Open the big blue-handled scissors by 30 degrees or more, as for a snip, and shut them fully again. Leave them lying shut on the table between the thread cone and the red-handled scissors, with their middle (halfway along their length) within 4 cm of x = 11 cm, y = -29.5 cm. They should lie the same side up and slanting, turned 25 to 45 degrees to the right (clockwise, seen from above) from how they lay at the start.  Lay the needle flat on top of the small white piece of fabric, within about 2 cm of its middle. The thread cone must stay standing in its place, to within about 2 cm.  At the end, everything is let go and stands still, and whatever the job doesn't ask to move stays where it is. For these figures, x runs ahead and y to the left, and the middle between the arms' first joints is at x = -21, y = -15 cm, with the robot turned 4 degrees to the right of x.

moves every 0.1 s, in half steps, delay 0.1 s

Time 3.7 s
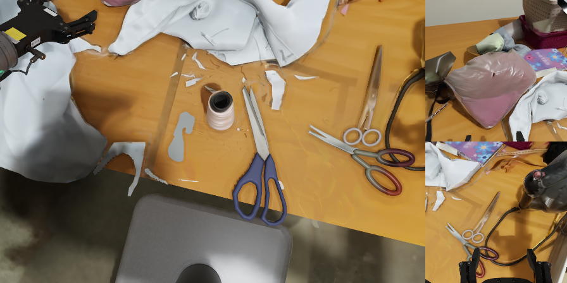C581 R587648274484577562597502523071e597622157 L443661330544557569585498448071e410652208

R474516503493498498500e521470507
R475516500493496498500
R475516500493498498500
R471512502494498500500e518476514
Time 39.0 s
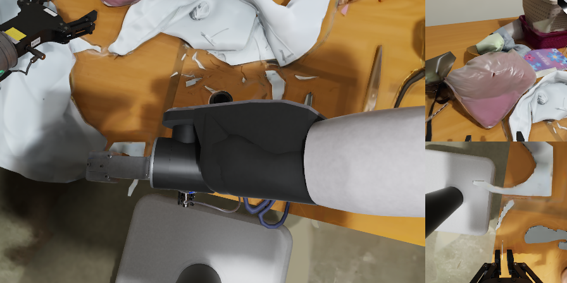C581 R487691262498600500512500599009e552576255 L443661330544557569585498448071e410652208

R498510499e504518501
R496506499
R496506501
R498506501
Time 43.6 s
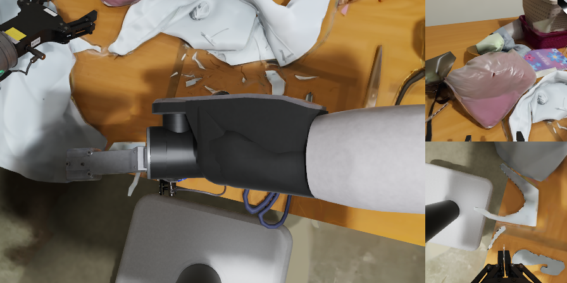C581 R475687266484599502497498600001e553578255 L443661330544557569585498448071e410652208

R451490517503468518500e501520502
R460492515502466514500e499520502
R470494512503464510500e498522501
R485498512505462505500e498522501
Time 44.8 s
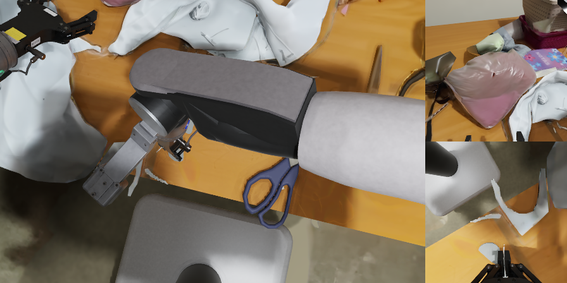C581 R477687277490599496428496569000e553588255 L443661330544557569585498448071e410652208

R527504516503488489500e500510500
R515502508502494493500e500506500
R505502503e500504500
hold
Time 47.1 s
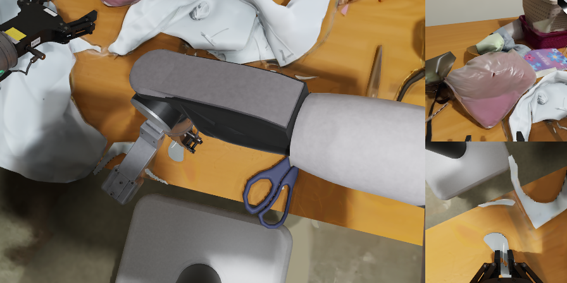C581 R482691280498600497423500563009e551592255 L443661330544557569585498448071e410652208

R501480502
R501490502
hold
hold
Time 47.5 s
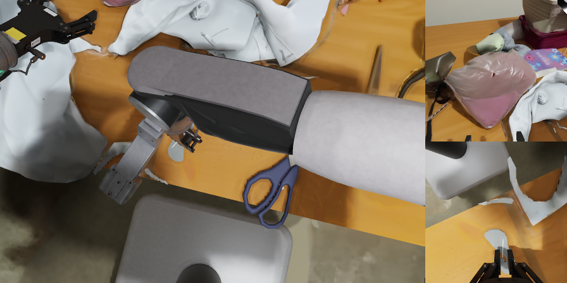C581 R482688280498600497423500563010e552589255 L443661330544557569585498448071e410652208

hold
R500472492e508478500
R503424472e520438499
R504412468e524426496
R505448486e514454496
R504486499
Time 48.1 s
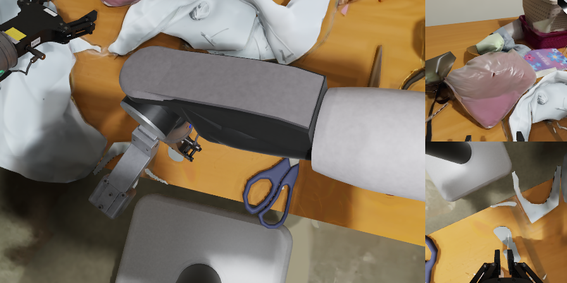C581 R482677275498600497423500564010e555581255 L443661330544557569585498448071e410652208

hold
hold
hold
hold
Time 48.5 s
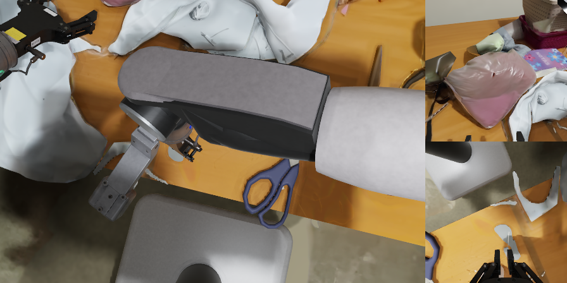C581 R482676275498600497423500563010e555580255 L443661330544557569585498448071e410652208

hold
hold
hold
hold
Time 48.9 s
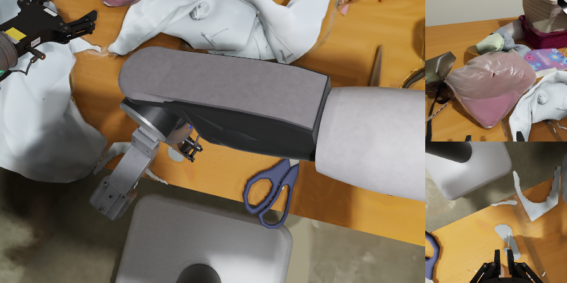C581 R482676275498600497423500564010e555580255 L443661330544557569585498448071e410652208

hold
hold
hold
hold
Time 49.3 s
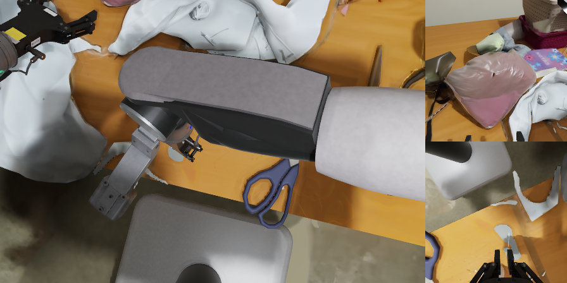C581 R482676275498600497423500564010e555580255 L443661330544557569585498448071e410652208

done
